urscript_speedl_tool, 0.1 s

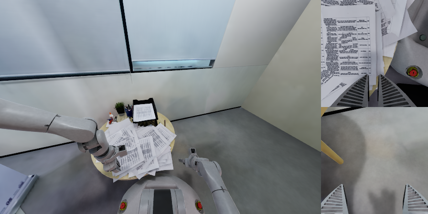R 250 845 380, 0 87 49, 100 1 -1, 119. L -259 674 246, 4 100 5, 44 3 -90, 19. Base. Camera 756, 1 58 82, 100 -2 0

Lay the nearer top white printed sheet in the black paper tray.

speedl(in_tool([0.000, 0.000, 0.000, 0.00, 0.00, 0.00]), a=5) # right
rq_move(3) # right
speedl(in_tool([-0.006, -0.009, 0.041, -0.02, -0.01, 0.03]), a=5) # left
rq_move(213) # left
set_base([0.000, 0.000, 0.00])
